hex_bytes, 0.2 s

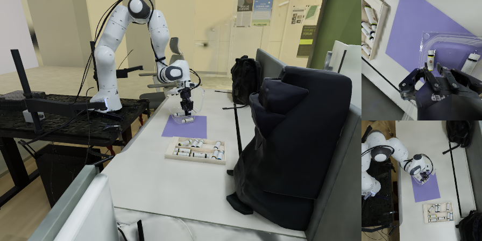R 47 519 1252, 13 95 -27, -45 30 84, 31. Camera 570, 0 41 91, 100 0 0

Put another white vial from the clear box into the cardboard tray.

80C81C85F800800800A18
